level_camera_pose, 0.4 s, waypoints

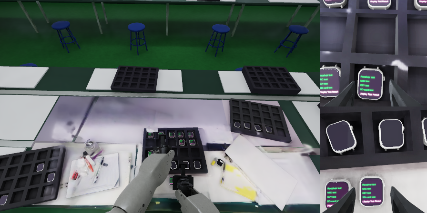R 126 933 231, 7 88 47, 100 -5 -6, 45. L 14 934 387, -7 91 42, 100 5 7, 44. Base. Camera 976, 0 78 62, 100 -1 0
R531733308507588547600495494045 L503734347493591542600505507044 B500500500

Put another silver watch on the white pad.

R531733308507588547600495494044 L503736346492591541600505507044
